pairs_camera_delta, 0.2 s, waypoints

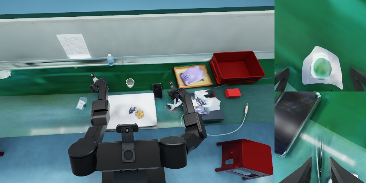R 280 20 1370, -26 3 96, 84 -47 25, 28. L -343 -49 1411, -33 8 94, 75 -58 31, 99. Camera 1234, 0 -47 -88

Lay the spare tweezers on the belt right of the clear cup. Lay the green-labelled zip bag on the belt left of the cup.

R: position x=-1 y=+6 z=+7 rotation rx=+0.0 ry=+0.6 rz=+0.8 grip=-1 | L: position x=+1 y=+2 z=+8 rotation rx=+0.1 ry=+0.0 rz=+0.3
